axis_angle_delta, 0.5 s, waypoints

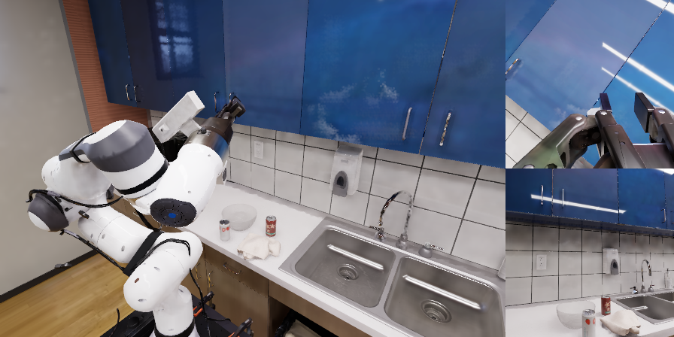R 178 -97 762, 86 37 36, 8 -79 61, 30. Camera -327 -530 856, 75 55 -37, 59 -81 0

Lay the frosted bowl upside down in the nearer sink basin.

position: 12.2 2.7 -17.8; rotation: -0.62 0.67 0.41 34.8; gripper: 3.0
